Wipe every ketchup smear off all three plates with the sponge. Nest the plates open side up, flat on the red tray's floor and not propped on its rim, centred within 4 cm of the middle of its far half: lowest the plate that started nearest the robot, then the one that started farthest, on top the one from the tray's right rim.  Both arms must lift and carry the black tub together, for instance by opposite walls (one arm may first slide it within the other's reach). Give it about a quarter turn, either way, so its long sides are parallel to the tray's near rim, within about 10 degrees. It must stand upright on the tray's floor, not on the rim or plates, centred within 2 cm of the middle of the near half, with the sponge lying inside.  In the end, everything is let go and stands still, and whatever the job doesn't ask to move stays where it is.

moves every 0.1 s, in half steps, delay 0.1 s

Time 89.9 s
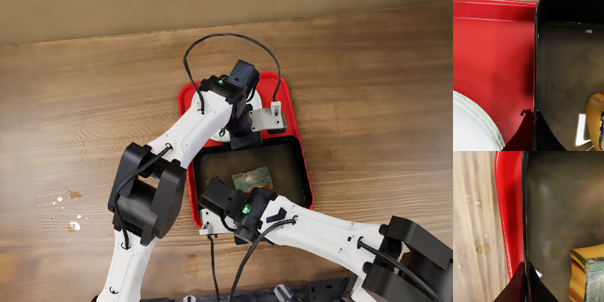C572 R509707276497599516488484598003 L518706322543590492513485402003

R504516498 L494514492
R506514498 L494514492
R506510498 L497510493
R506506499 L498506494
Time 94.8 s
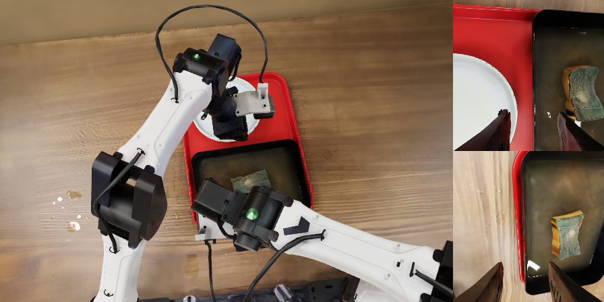C572 R510687272499599516487484598042 L509688323541591491513484402041

hold
hold
hold
hold
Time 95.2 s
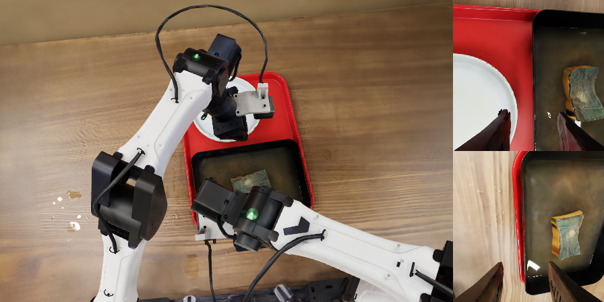C572 R510687272499599516487484598042 L509688323541591491513484402041

hold
hold
hold
hold
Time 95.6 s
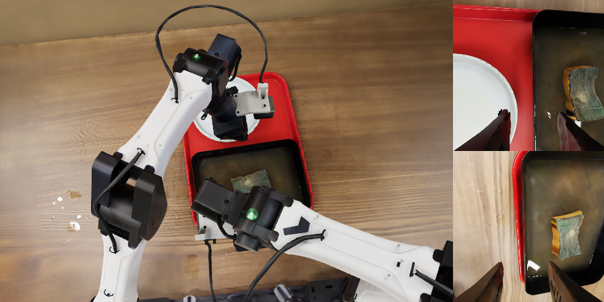C572 R510687272499599516487484598042 L509688323541591491513484402041

done
